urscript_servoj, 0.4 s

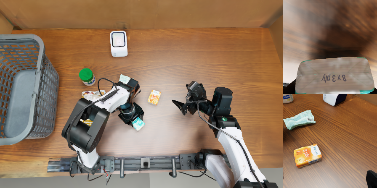R joints -5 61 27 -8 -42 -32, 288 -160 150, 62 62 -48, 71 -71 0, 96. L joints -30 109 61 -56 27 -67, 191 48 26, -41 -29 -86, 65 -76 -5, 49. Camera 37 40 896, 32 -3 -95, -3 -100 2
servoj([-0.0836, 1.0590, 0.4717, -0.1478, -0.7412, -0.5542]) # right
rq_move(8) # right
servoj([-0.5205, 1.9031, 1.0677, -0.9706, 0.4791, -1.1713]) # left
rq_move(130) # left

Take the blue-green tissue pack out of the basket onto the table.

rq_move(5) # right
servoj([-0.5196, 1.9049, 1.0658, -0.9678, 0.4791, -1.1705]) # left
rq_move(86) # left
